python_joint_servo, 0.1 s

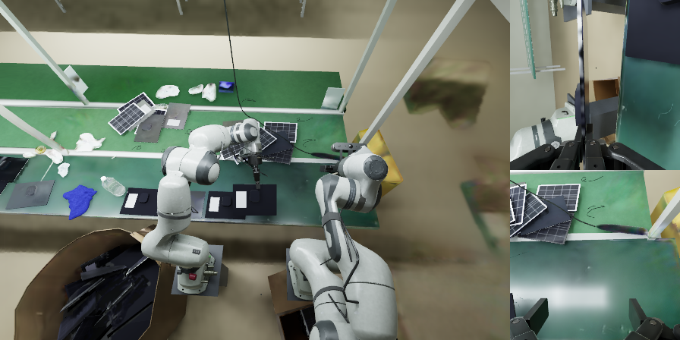R joints -5 -63 -8 -161 -3 126 -9, 347 -347 409, 47 -1 -88, -1 -100 0, 88. L joints -8 39 -17 -95 -22 80 -118, 363 -19 170, -86 -15 -49, 49 3 -87, 5. Camera -132 -33 1265, 47 3 -88, 5 -100 -1
right.servo_j([-0.081, -1.095, -0.148, -2.810, -0.055, 2.197, -0.165])
right.gripper.move(0.088)
left.servo_j([-0.141, 0.686, -0.295, -1.657, -0.380, 1.396, -2.054])
left.gripper.move(0.005)

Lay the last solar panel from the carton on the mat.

left.servo_j([-0.189, 0.818, -0.307, -1.501, -0.392, 1.340, -2.103])
left.gripper.move(0.000)
